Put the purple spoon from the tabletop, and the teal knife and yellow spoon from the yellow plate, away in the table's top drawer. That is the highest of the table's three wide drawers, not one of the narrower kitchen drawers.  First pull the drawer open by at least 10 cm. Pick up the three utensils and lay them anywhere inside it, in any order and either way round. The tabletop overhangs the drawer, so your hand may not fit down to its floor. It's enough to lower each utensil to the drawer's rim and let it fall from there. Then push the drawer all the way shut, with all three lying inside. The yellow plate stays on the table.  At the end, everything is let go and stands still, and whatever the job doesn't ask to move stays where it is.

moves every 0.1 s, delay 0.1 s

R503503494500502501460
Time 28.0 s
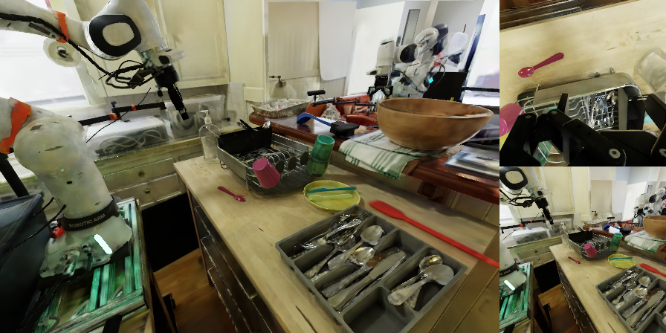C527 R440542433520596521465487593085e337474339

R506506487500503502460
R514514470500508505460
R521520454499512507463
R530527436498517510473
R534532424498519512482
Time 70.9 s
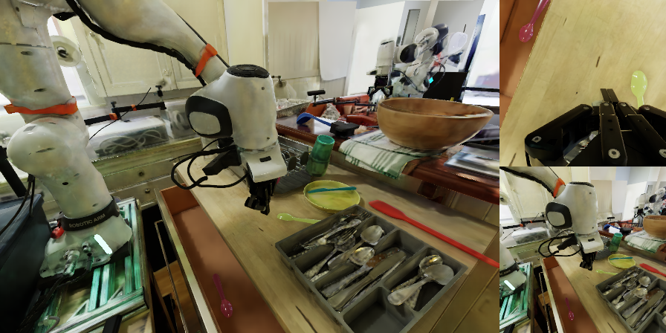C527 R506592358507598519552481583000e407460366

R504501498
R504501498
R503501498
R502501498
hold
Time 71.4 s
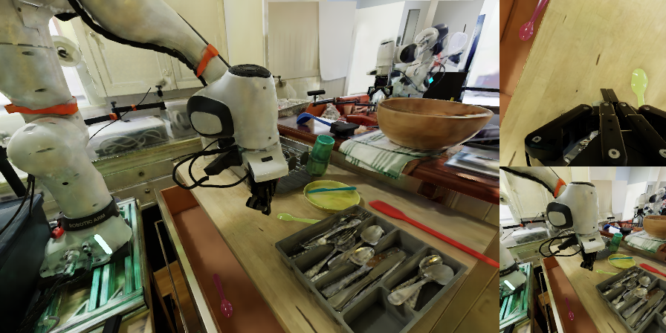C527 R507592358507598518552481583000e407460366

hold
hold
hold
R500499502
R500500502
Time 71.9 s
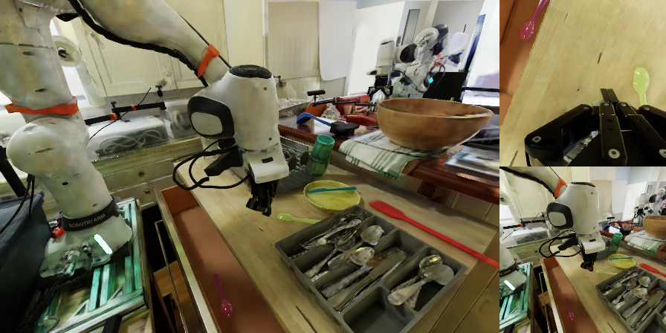C527 R507592357507598518553481583000e408460366

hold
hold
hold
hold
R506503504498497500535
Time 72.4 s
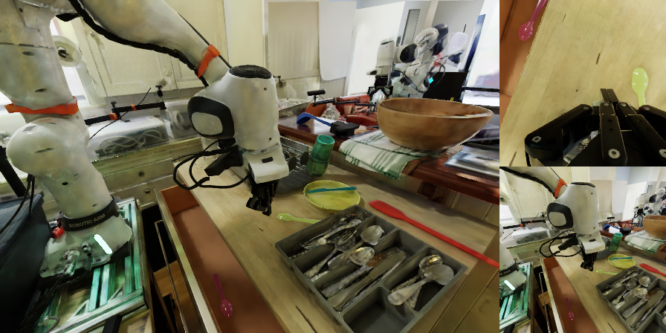C527 R507592358507598518553481583000e408460367

R513506508496496501535
R531516518491492502533
R546525525487489504524
R557534531484487505515
R562541532482487506506
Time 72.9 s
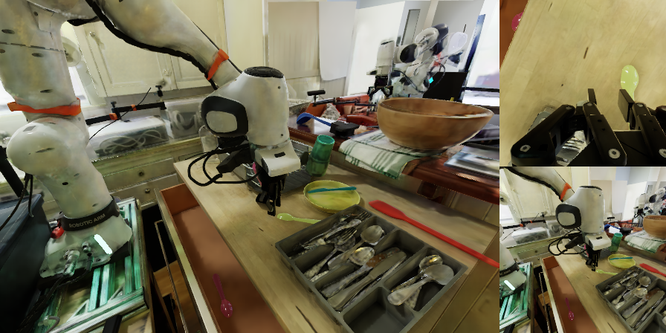C527 R514594364506599514547485587032e414463371

R554539526486491506500
R545534519490495505500
R532523509493498504500
R523513504496500503500
R514504502498501503500
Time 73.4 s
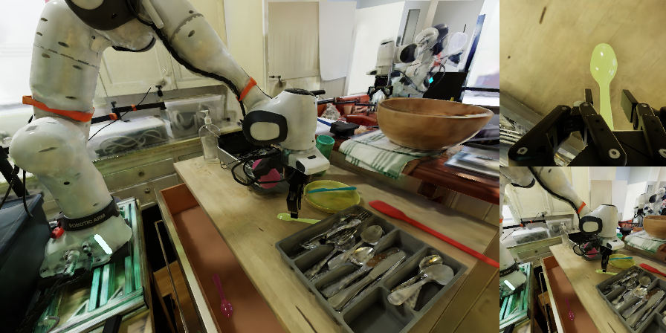C527 R531608374502600501538498592035e431476384

R507499501
R503497500
R501497500
R500498500
R500498500
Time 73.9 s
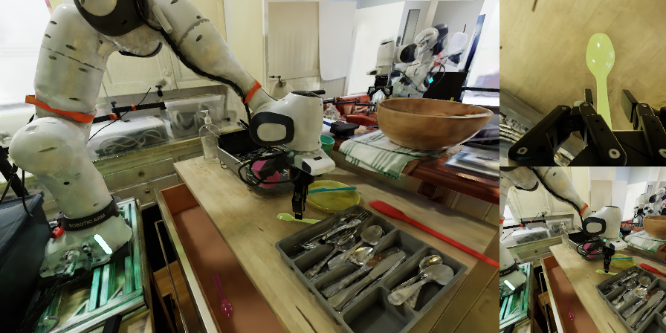C527 R533608374501600501538499592035e434478385

hold
hold
hold
hold
hold
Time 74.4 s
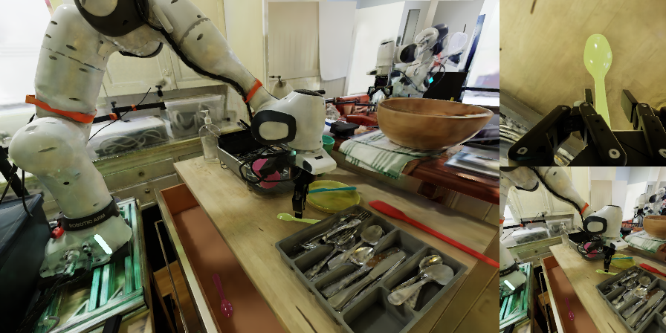C527 R533608374500600501539499592035e434478385

hold
hold
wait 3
R500499500500498502500
R500499500501497504500
R502499500503495511500
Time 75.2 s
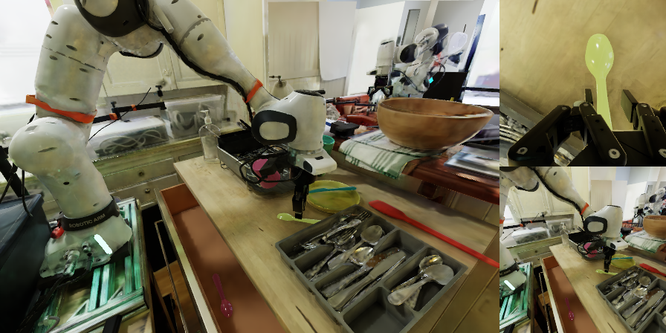C527 R533608374498600501539500592035e435479385

R504499499506493516500
R507499497508491520500
R510501497509490521500
R512504498508490519500
R513506500508491516500
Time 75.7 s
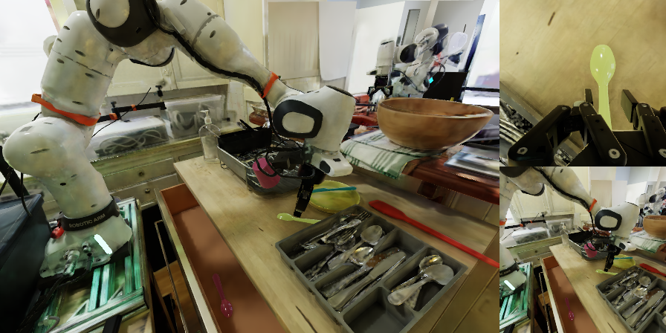C527 R531605373473596507532502595035e442486383

R513507503506492512500
R512507504505494508500
R510505505504496504500
R508504505504497501500
R507502505503497500500
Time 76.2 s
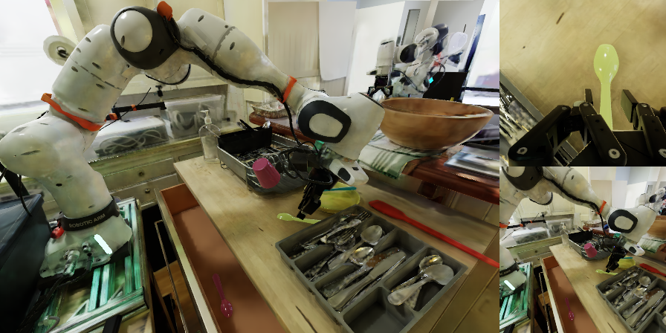C527 R533607372462592508527503596035e449495380

R505501505503498500500
R505501505503498500500
R504501503503499499500
R503502502
R501501502
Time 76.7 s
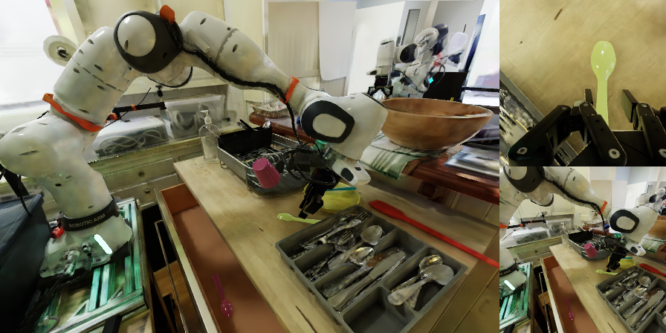C527 R534606373462592509525501597035e450496380

R501501502
R501501503
R501500502
hold
hold
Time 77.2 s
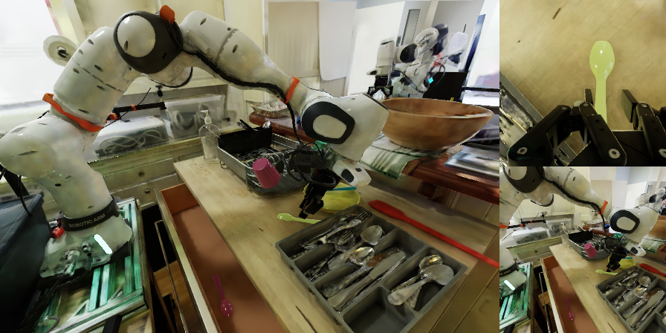C527 R534607374462592510525500597035e450496380

hold
R499503501
R499506501
R498508502
R497510502
R496511502
R495511502
R495510501
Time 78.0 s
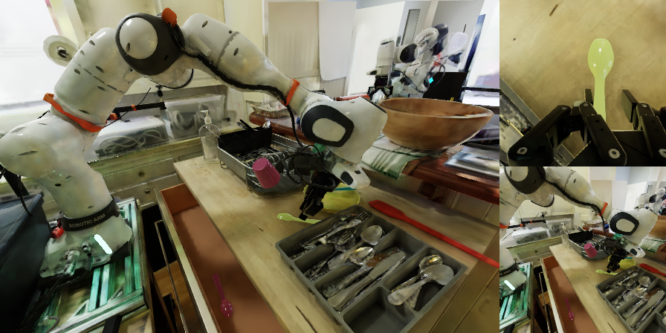C527 R534609374462592510525499597035e451497380

R495509501
R496508501
R496507501
R496507501
R496507500
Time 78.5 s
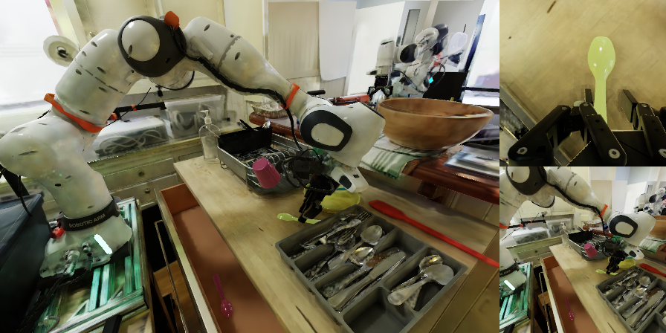C527 R534611374462592510525500597035e451498380

R496506500
R496506500
R496506500
R496506501
R496506501
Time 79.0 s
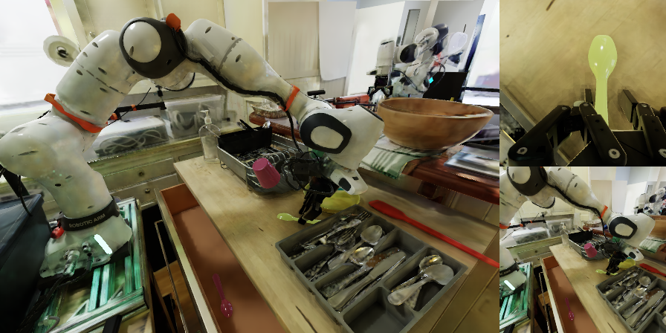C527 R534613374462592510525500597035e452499380

R497506501
R497506500
R497508500
R497509500
R497510500
R497513500
R500500500
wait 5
R500500500500500500465
R500501500500500500465
R500501500500500500467
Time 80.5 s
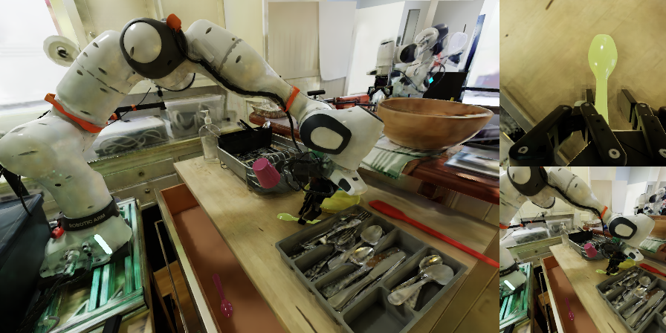C527 R534613374462592510525500597024e452499380

R499502500500500500476
R499503501500500500485
R499503500500500500485
R502493497500500500485
R505482493
R512461486
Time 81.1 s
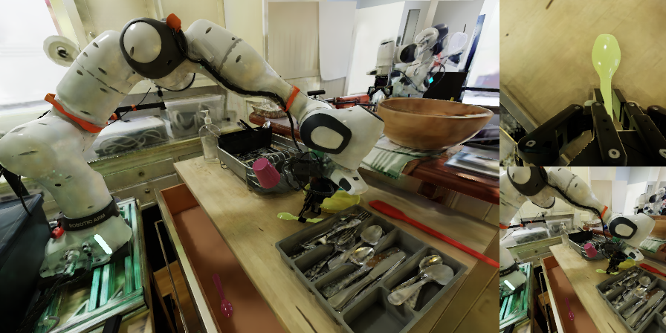C527 R534613374463592510525500597015e452499380

R518440479
R513446481
R507460485
R503478488
R501488489
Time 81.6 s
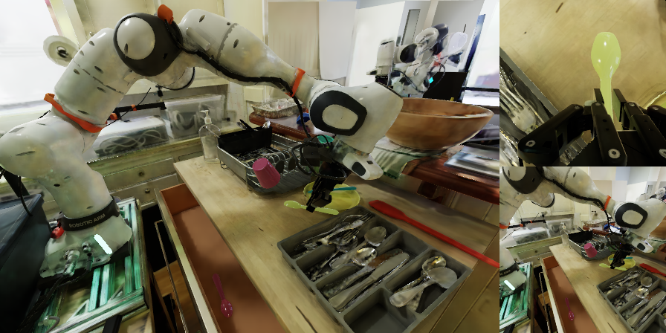C527 R540600371464593512525497597015e452498377

R497492491498500502490
R496492493498499503490
R497493494498499502490
R499495496
R500498498
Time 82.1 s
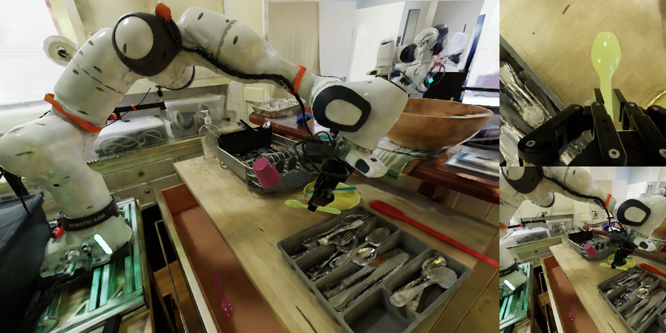C527 R539598369463592511525499597015e452497377

hold
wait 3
R491500498501503500490
R483499496501506500490
R460498491504512498490
R440495488506517497490
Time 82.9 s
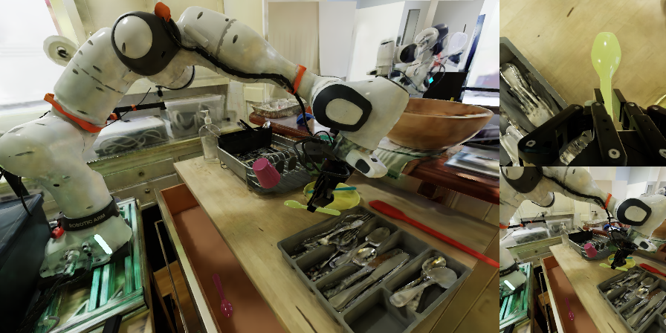C527 R537598367462592511527500596015e449494375

R421491485509522495490
R408488486511525494490
R402488483512527493490
R400490480512527492490
R405493473512528492490
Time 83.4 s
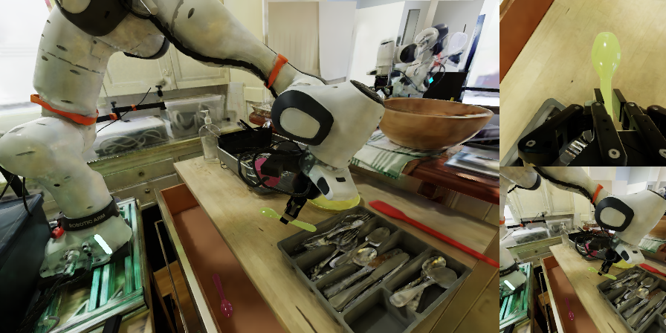C527 R512596353470591527552492585015e435477370

R411496468512527492490
R420501461512527491490
R429505455512527490490
R442520459511525491490
R454533465509522491490
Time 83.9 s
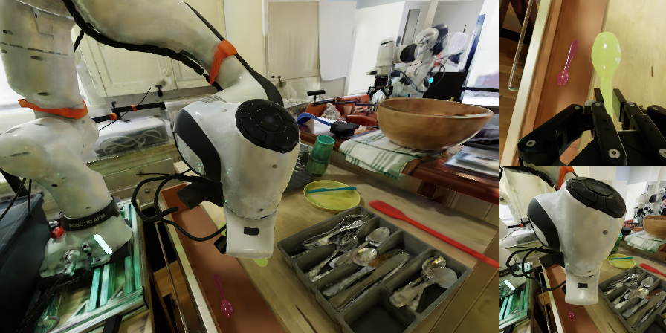C527 R485597333486588545576480562015e420466360

R472548481506514493490
R485559493502508496490
R496566501500503498490
R502570505e549532496
R503564504e544531495
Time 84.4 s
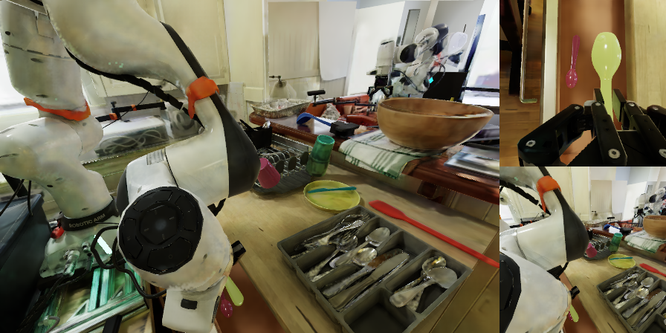C527 R478611328497586551582473551015e424469356

R504555500
R503539497
R503528495499502498490
R503516495498502497490
R502509495498502497490
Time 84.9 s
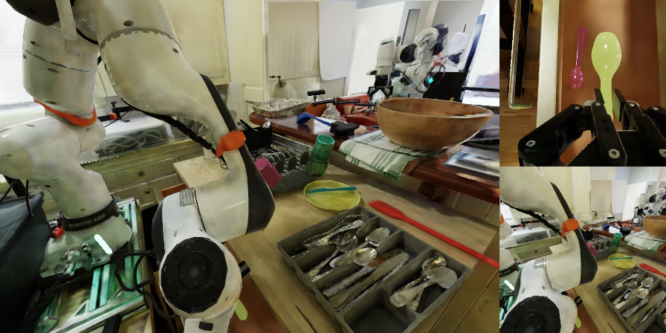C527 R479628330494586551581474552015e436478356

R501505496498502497517
R500504497499502497517
R499504497499502497517
R498504497499502497510
R497504498
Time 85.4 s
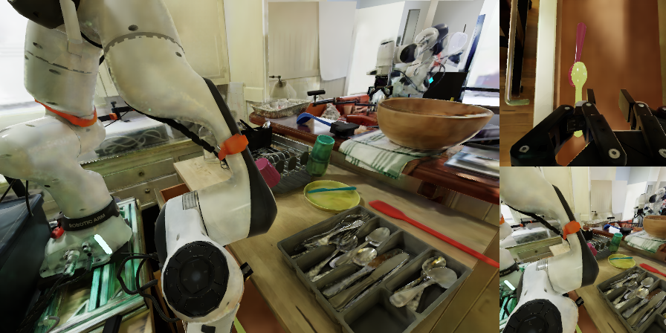C527 R481629329496586551581473552032e437479355

R496503499
R496501501
R497500502
R499499502
R500498501
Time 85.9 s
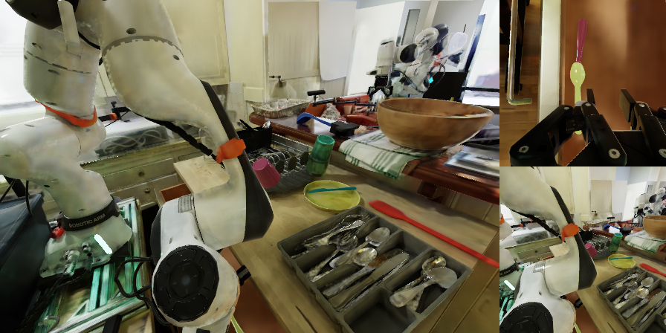C527 R479630329497586550582473551032e437479355

R501497501
R501497501
R501497501
R501497501
R500498501
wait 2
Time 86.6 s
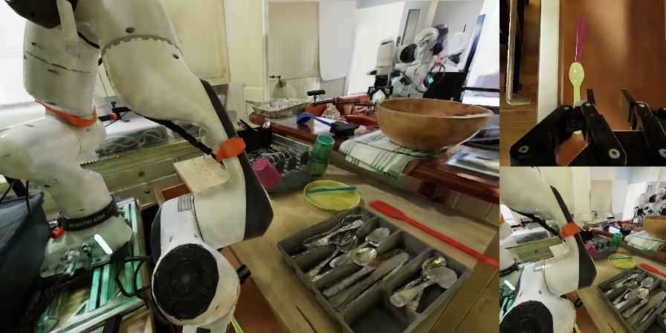C527 R480630329498586550581472551032e436478355

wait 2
R498490499
R497480498
R494455496
R490433495
R501418507500498501500
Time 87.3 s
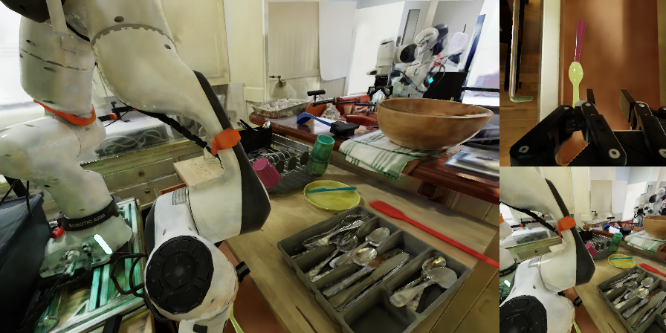C527 R479624328498587550581472552032e432475355

R512411520500496499500
R533430540498491496500
R548453553497486495500
R557477560496484495500
R563494559494483496500
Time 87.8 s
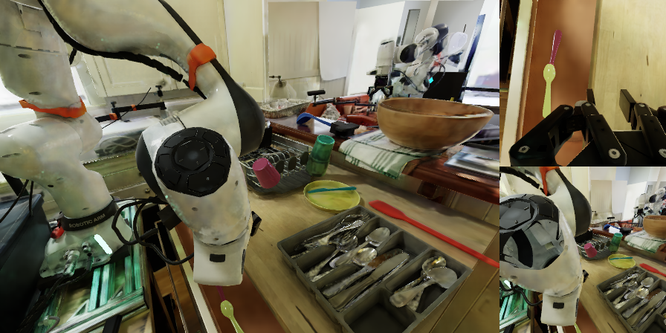C527 R490598338501587548573466559032e415464358

R569503554492483496500
R574506552492483495500
R578509551492484495500
R580511551493484495500
R581513551493484495500
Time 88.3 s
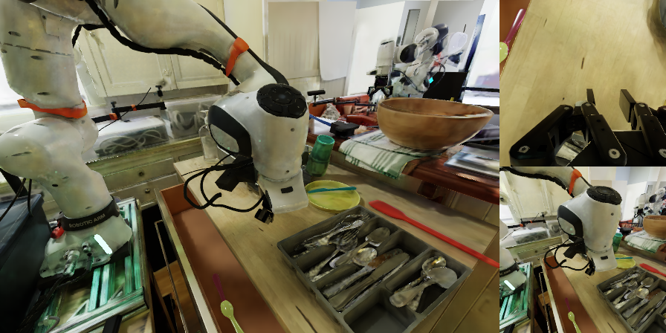C527 R513594361499591542554465577032e421466366

R583514552493484494500
R584516552493484494500
R584517553493484494500
R584518553493483494500e554554520
R584520553493483494500e554561519
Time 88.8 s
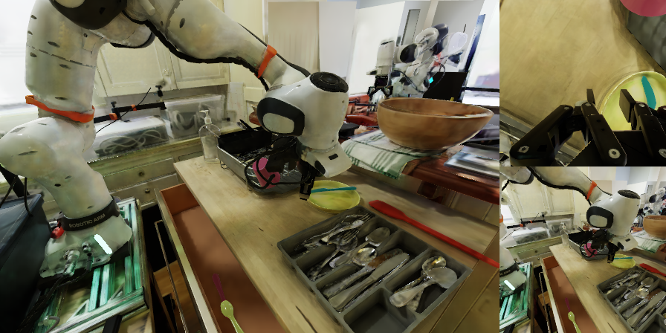C527 R543594385502593536531465588032e436478376

R583523552492483494500
R581526550492484495500
R568531540494489498500
R555535533495493501500
R539534521496496503500
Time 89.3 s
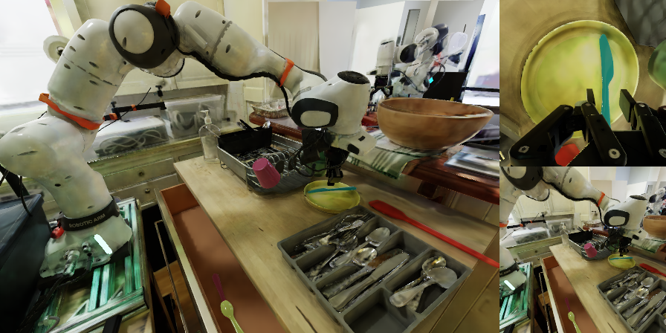C527 R565597403506595532513468594032e448493381

R528530513497498504500
R518523507497499504500
R511517502498499504500
R505514500498499504500
R502512500498499504500
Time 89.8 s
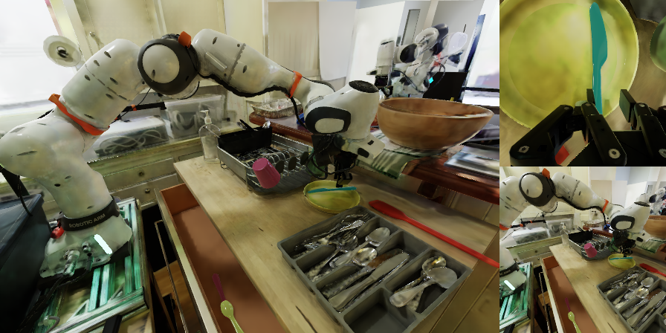C527 R574602408506595531511469594032e455506383

R500512500498499504500
R499513501498499504500
R501511501498499502500
R503506502
R504499502
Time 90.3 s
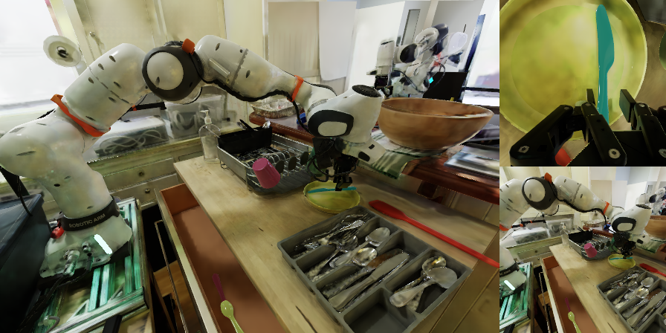C527 R573607407503596529512471595032e456509382

R503495502
R502494501
R500496500
R499498500
R498500500
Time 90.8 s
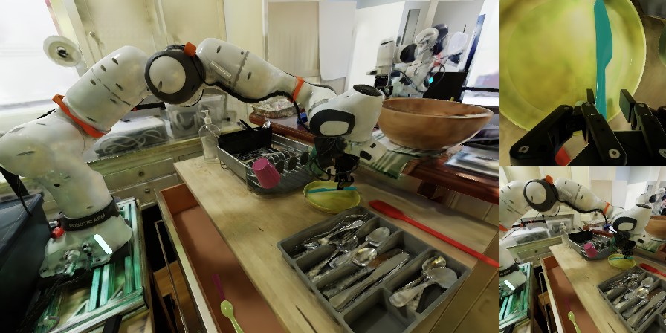C527 R575605408503596529511471595032e456511383

R498500500
R498500500
R498500500
R498500500
R498500500
R498500500
R498500500
R498500500
R498499500
hold
R499498500
R499498500
hold
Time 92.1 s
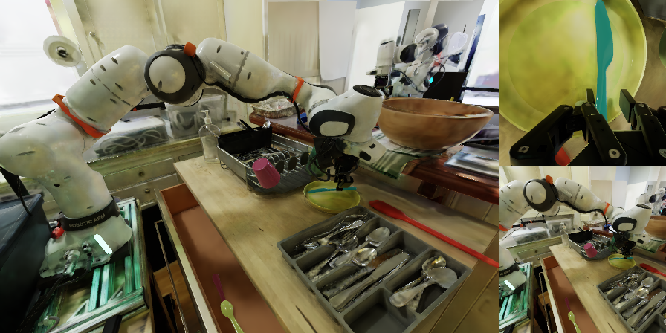C527 R574606408503596529511471595032e456510382

hold
hold
hold
hold
hold
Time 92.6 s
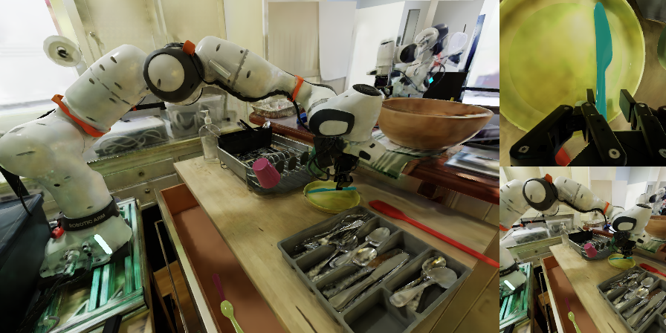C527 R574605408503596529512471595032e456510382

R502504501
R502506501
R502508501500499500500
R503510501
R504512502
R505513502
R506514502
R508515502
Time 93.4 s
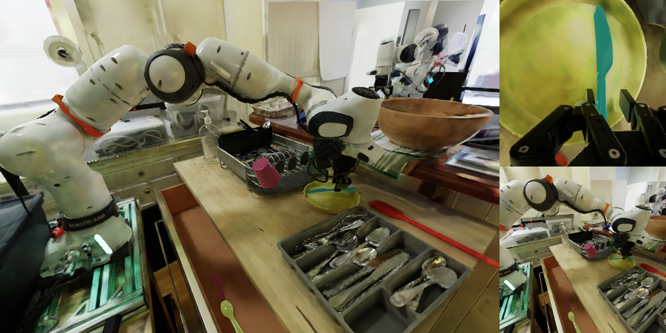C527 R573607408502596529512471595032e456510383

R508512501
R509511501
R509510501
R509511501
R509511501
